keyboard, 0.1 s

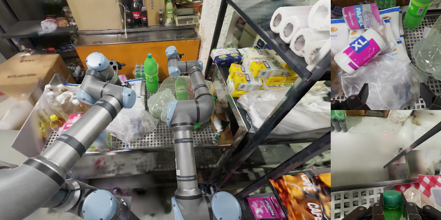R 111 819 1070, 27 90 34, 96 -26 -5, 30. L -266 617 668, 0 91 42, 100 0 -1, 87. Camera 940, -1 76 65, 100 2 0

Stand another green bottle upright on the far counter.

R> a1 r6 s1 x30
